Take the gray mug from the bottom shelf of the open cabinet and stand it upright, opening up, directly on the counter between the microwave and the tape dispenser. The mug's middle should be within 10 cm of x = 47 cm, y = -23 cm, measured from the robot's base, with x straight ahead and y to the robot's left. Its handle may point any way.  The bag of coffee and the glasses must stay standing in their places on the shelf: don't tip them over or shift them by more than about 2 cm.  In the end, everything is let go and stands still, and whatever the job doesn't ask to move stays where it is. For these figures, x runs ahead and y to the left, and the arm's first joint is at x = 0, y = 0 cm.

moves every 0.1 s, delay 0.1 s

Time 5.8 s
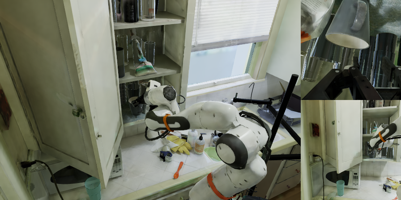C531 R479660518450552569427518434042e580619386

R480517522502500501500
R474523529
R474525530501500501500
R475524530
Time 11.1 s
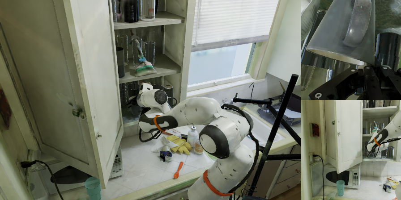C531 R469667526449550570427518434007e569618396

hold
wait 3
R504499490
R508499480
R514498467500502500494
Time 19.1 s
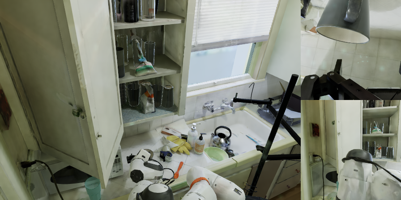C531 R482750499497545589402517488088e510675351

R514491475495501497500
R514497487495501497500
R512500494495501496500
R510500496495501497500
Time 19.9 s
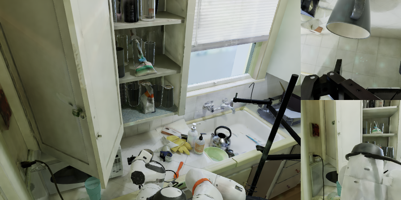C531 R485746493498547588402517488088e519669344

R502502495
R500501497
hold
R500498501
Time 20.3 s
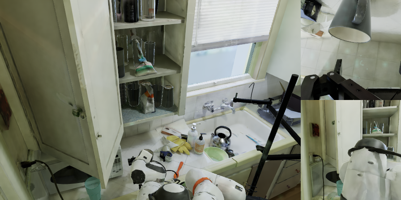C531 R485747491498550587402518488088e520666344

R500498502
R500498502
R500498502
R500498502
R500498502
R500498502
R500498502
R500498502
R500499502
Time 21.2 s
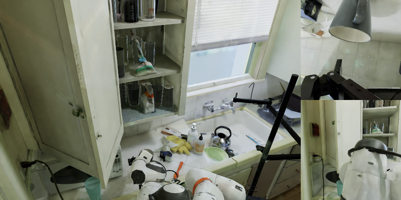C531 R486747491498549587403518488088e520666344

hold
hold
hold
hold
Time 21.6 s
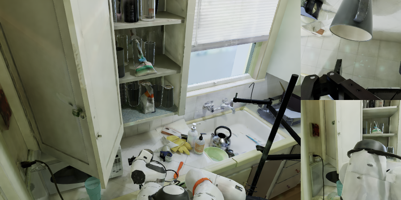C531 R486746491499549587403519488088e520667344

hold
hold
hold
hold
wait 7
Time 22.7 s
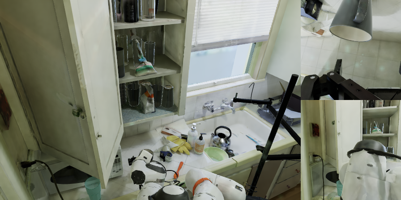C531 R486747491499549587403519488088e520667344

done
